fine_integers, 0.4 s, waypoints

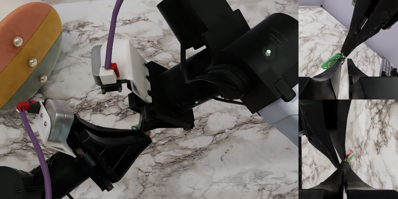R 309 1 263, -6 74 -67, 100 1 -9, 2. L 295 12 240, 52 -85 9, -75 -41 51, 12. Camera 142 0 754, 38 -2 -92, -10 -99 -2
30944,131,26281,-17287,-16717,-6786,171,29513,1210,24031,15759,-3855,12607,1225

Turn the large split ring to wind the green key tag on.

30943,139,26296,-17283,-16719,-6792,0,29376,959,24101,17052,-2622,13421,1173
